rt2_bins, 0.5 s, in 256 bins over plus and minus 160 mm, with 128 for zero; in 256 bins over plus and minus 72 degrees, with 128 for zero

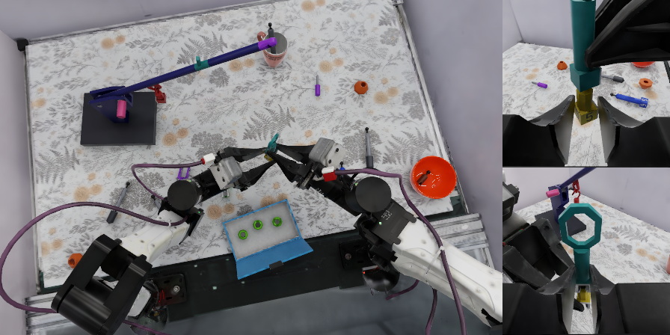R 259 -63 249, 70 71 5, 71 -70 0, 14. L 263 -54 187, 27 -95 18, -96 -27 0, 26. Camera 116 9 883, 18 -3 -98, -18 -98 0

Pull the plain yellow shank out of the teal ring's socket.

0 128 129 130 128 127 128 255 128 128 125 129 129 128 138
